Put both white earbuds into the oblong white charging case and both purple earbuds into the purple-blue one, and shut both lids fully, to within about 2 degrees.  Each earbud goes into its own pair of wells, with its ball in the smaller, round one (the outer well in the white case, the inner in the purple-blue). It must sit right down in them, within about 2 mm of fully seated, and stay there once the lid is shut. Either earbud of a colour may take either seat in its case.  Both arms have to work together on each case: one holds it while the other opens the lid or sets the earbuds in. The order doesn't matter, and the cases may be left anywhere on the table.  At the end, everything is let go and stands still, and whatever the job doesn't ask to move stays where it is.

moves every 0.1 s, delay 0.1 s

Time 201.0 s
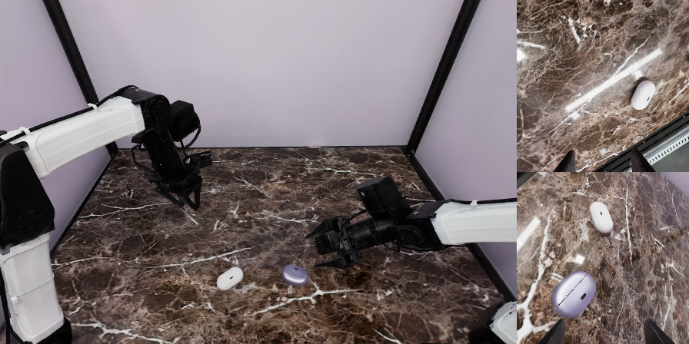C539 R530640350418557507474453585061 L460623369521597489585476454044

R501502499
R501502499
R501502499
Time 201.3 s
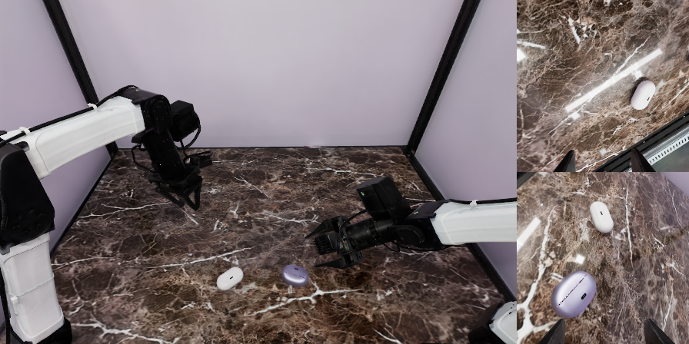C539 R530640350418557507474453585061 L460623369521597489585476454044

R501502499
R501501499
done
